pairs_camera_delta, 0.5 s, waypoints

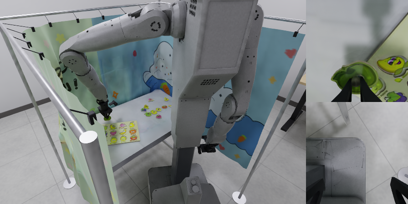R 417 402 1499, -5 54 84, 99 -6 10, 89. L -357 117 1424, 0 75 66, 71 46 -53, 11. Base. Head 17 69. Camera 968, 0 -83 -56

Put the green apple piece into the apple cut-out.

R: position x=+0 y=+0 z=+0 rotation rx=-0.1 ry=+0.0 rz=+0.0 grip=-1 | L: position x=-12 y=+18 z=-9 rotation rx=+0.7 ry=-2.3 rz=-2.2 grip=-11 | base forward=+0 left=+0 turn_left=+0.0 | head pan=+0.0 tilt=+0.1
